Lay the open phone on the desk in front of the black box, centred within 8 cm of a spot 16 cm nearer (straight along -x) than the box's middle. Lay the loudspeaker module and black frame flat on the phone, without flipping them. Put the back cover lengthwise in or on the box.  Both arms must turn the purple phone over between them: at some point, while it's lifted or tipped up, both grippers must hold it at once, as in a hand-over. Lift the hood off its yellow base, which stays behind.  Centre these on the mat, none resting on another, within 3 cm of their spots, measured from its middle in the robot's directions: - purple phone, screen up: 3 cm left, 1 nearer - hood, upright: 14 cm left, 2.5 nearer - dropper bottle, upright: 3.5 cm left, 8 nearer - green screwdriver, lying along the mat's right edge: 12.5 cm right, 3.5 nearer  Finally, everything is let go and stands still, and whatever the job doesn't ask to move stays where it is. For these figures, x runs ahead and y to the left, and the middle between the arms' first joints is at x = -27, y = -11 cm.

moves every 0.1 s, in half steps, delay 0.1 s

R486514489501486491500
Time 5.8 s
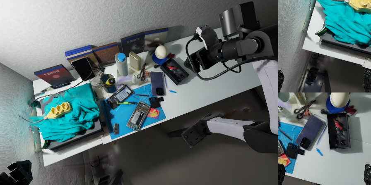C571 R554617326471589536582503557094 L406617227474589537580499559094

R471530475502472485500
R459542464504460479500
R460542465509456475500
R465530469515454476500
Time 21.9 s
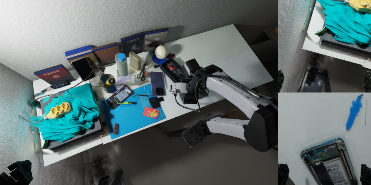C571 R560680309500600497508503600086 L406617227474589537580499559094

R443470485503572499500
R443476485501572498500
R443478485499570497500
R442478487501570498500
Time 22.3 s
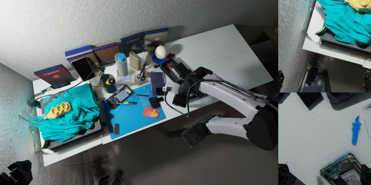C571 R549679305499600498539503592086 L406617227474589537580499559094

R441476489503570499500
R439476488503570499500
R437478491503570499500
R436478493504568500500
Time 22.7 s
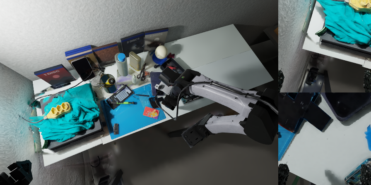C571 R540679301500600497561502579086 L406617227474589537580499559094

R456478498504552500500
R460476500505548503500
R460476503505546503500
R454478502505542503500
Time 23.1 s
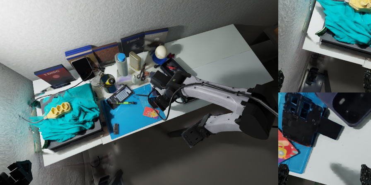C571 R534679299500600497577502563086 L406617227474589537580499559094

R465478504505532503500
R471478505505528503500
R472478506505526503500
R470478507505522503500
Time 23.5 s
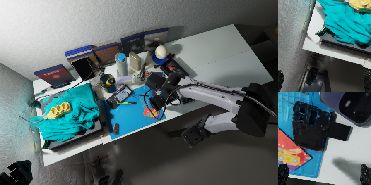C571 R530679298500600498585501552086 L406617227474589537580499559094

R472478506505520503500
R472478506505520503500
R472478506505520503500
R472478506505518503500
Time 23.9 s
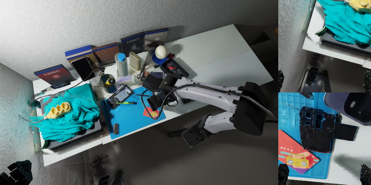C571 R526679297500600498590501544086 L406617227474589537580499559094

R480478509505514503500
R486478510505508503500
R488478511505506503500
R490480512505504503500
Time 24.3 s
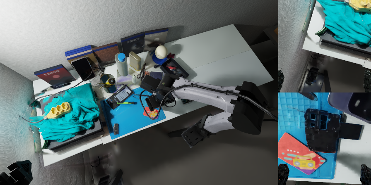C571 R526679296499600497591502541086 L406617227474589537580499559094

R488480511
R490480512
R492482509
R501490506
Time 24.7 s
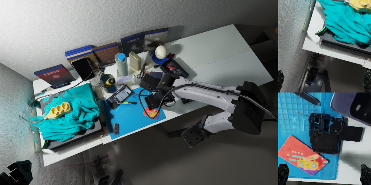C571 R523677297496600499592504539086 L406617227474589537580499559094

R506494502
R509496501
R507496500
R506498502
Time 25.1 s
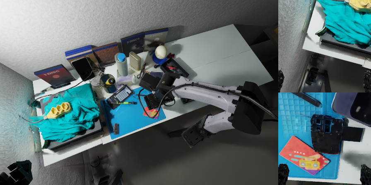C571 R524677297497600499592503539086 L406617227474589537580499559094

R503498502
R502498504
R502498504
hold
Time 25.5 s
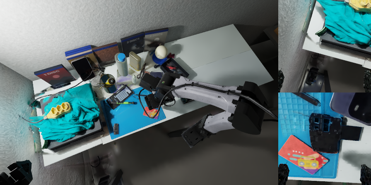C571 R524677297498600499592502539086 L406617227474589537580499559094

hold
hold
hold
R498522499500498500474
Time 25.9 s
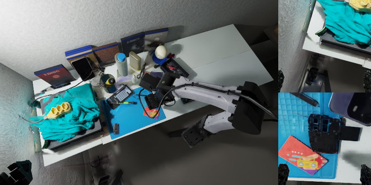C571 R524677297498600499592502539086 L406617227474589537580499559094

R497542501500498500474
R498546499500498500486
R498558499
R496562500
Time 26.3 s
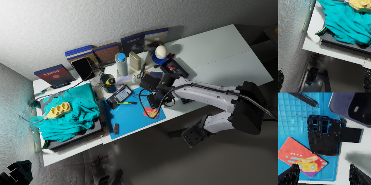C571 R524680297498600499592502539060 L406617227474589537580499559094

R494562498
R494558498
R494546498
R496542500
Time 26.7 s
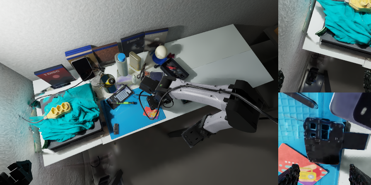C571 R524685297498600500592502540060 L406617227474589537580499559094

R497542498
R499542497
R500544496
R500544496
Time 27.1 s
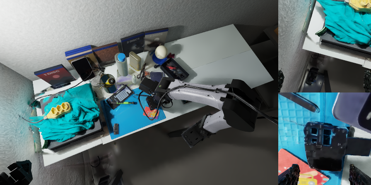C571 R523687298498600500592502540060 L406617227474589537580499559094

R502540494
R503536495
R503530495
R503528495
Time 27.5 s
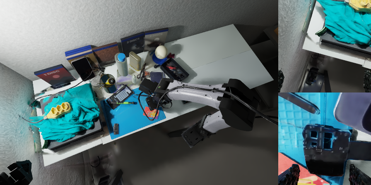C571 R523688298497600500592503540060 L406617227474589537580499559094

R503528495
R504528493
R504522493
R500512496
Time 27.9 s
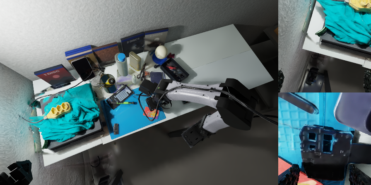C571 R524691297498600500592502540060 L406617227474589537580499559094

R501508498
R501508498
R501508498498500499480
R501508498498500499480
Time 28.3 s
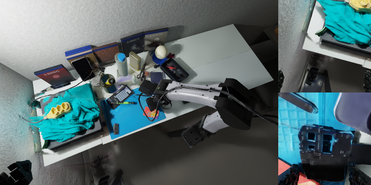C571 R523691297497600500591503540049 L406617227474589537580499559094

R504508500499500497489
R510508499499502497494
R510508499499502497494
R510508499498502496494
R511508498498502496504
R511508498
R510508499
R511508498
R510508499
R510508499
R511508498
R511508498
R511494498498500496506
R511480498
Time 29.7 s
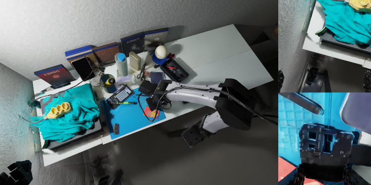C571 R522691297497600500591503540047 L406617227474589537580499559094

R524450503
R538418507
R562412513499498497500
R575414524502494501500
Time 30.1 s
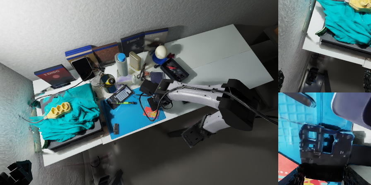C571 R527685298497600499592503539043 L406617227474589537580499559094

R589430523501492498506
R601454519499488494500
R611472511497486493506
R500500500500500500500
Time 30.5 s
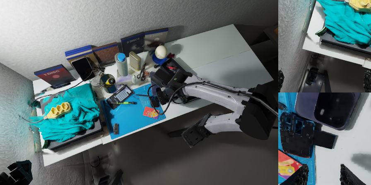C571 R540679303497600501593503538038 L406617227474589537580499559094

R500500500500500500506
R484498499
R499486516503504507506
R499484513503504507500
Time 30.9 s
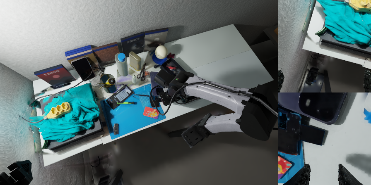C571 R539681302499600499592501539034 L406617227474589537580499559094

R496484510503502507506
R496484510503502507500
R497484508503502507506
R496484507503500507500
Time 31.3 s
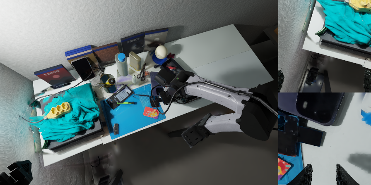C571 R539681302499600499592501538030 L406617227474589537580499559094

R494484506503500507506
R493486503
R494492501501498503506
R496494500
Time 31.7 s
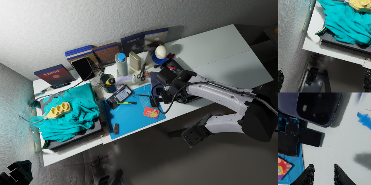C571 R539680303497600501593502538024 L406617227474589537580499559094

R496496500499498502506
R496496500
R496496500499498502506
R497498498
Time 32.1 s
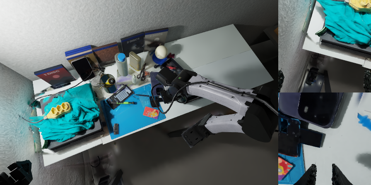C571 R539680303496600502592503538020 L406617227474589537580499559094

R499498497498500499506
hold
R502500497498500499506
R503502495
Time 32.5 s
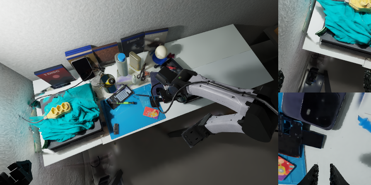C571 R538679304496600502592503538015 L406617227474589537580499559094

R505502496498500496506
R505502496
R505502496499500497506
R502504497
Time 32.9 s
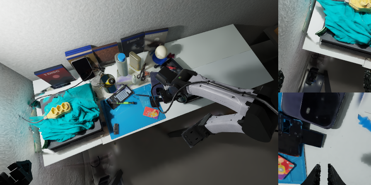C571 R539679303496600501592503538011 L406617227474589537580499559094

R501502498498500499506
hold
R501502498498502499506
hold
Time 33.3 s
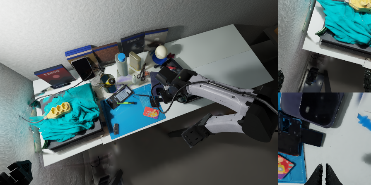C571 R539679303497600501592503538005 L406617227474589537580499559094

R500502500500500500506
hold
R500502500500500500506
hold
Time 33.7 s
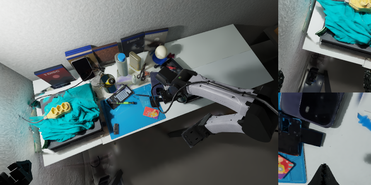C571 R539679303497600501592503538001 L406617227474589537580499559094

R500502500500500500506
hold
hold
R483496497500506500540
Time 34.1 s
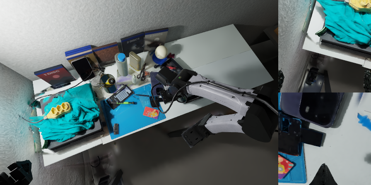C571 R539679303497600501592503538009 L406617227474589537580499559094

R465490492500512500540
R450484490500518500540
R445482489499520502525
R457486489498522499516
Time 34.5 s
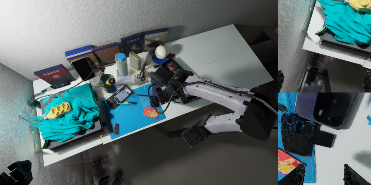C571 R532677302495600502594504535060 L406617227474589537580499559094

R469490490498520499500
R476492489497518498500
R480494490498516496500
R481494493498514496500
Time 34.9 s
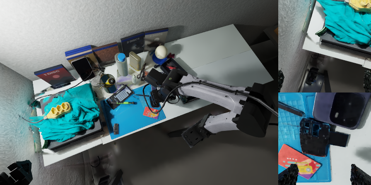C571 R526675301495600502596505527064 L406617227474589537580499559094

R484496492499512497500
R485496493499510497500
R485494493499510497500
R486496496499510497500
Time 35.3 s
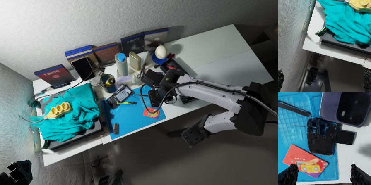C571 R524674300495600502597505524064 L406617227474589537580499559094

R492498497499508497500
R498500496499506497500
hold
hold
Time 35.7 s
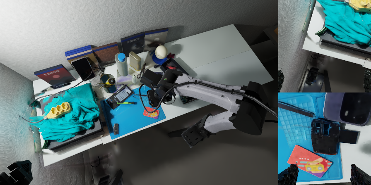C571 R523674300495600502597505522064 L406617227474589537580499559094

hold
R498526492499502494500
R499550487497502493500
R499550487499502494500
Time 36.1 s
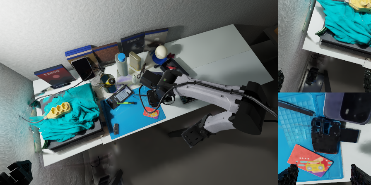C571 R523676299497600500598503522064 L406617227474589537580499559094

R500556493
R498554499500504500500
R496556502
R496552502
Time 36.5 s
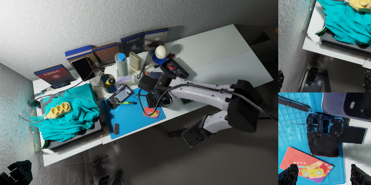C571 R523682297500600499598501521064 L406617227474589537580499559094

R496542502
R496534502
R496534502
R500534500
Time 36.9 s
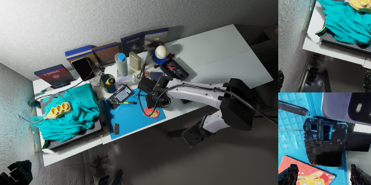C571 R523686298499600499598501520064 L406617227474589537580499559094

R501536498
R501534498
R500532500
R501526498
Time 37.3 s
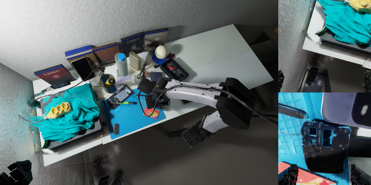C571 R523689298499600499598501520064 L406617227474589537580499559094

R501520498
R501518498
R502516497
R504516498
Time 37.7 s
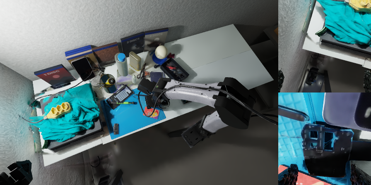C571 R523690298499600500598502520064 L406617227474589537580499559094

R504514498
R501508498
R501506498
R501506498
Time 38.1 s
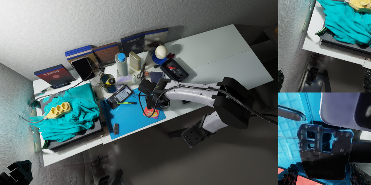C571 R523691298499600500598501520064 L406617227474589537580499559094

R501504498501500498479
R501502498501500498479
R501502498501500498488
R501502498500500500495
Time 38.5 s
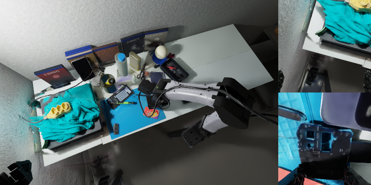C571 R523691298499600500598501520047 L406617227474589537580499559094

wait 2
R500502500500500500506
hold
R501494498
R502486497
R502476497
R502466497
R514436497500496500500
R526408500500494500500
R550402508502490501500
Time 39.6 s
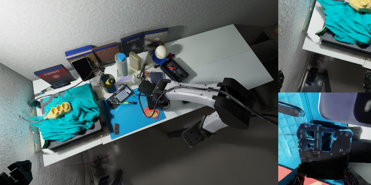C571 R525687296499600499598501521047 L406617227474589537580499559094

R568412517501486503500
R590434522500484500500
R604456519499482494500
R611472511497478493500
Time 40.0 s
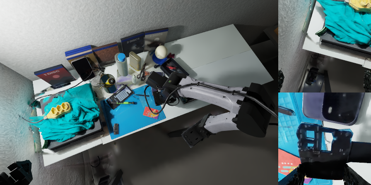C571 R535679301497600501597503523047 L406617227474589537580499559094

R610478510497476493500
R579480505498478496500
R575480505498476496500
R580480508499476497500
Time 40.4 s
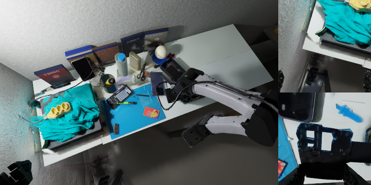C571 R547678304498600500596502528047 L406617227474589537580499559094

R597480512499478497500
R575480505498480499500
R573480504498476499500
R578482504497474498500
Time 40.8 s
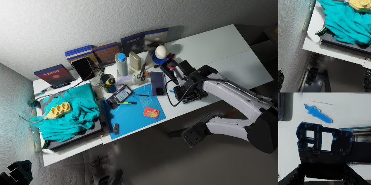C571 R557677307498600500595502532047 L406617227474589537580499559094

R595482508498476499500
R571482500498476499500
R568488498498474499500
R571492500498472499500
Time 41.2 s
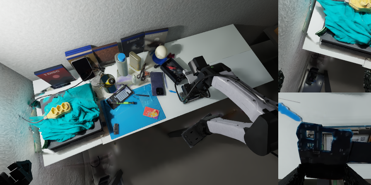C571 R569677310498600500593502537047 L406617227474589537580499559094

R587494505498476499500
R564492503500476500500
R547508501500474500500
R537520502500476500500
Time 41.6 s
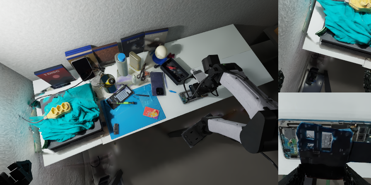C571 R580678312498600499591502541047 L406617227474589537580499559094

R536530504501482498500
R533526511503484499500
R522514514506486499500
R515510517507490500500
